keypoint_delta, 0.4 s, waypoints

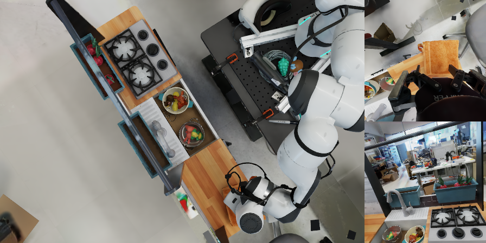R 272 1345 -285, 16 99 2, 15 0 -99, 90. Camera 1473, 1 100 2, 100 -1 0

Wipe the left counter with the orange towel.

R500502499500499498498501507
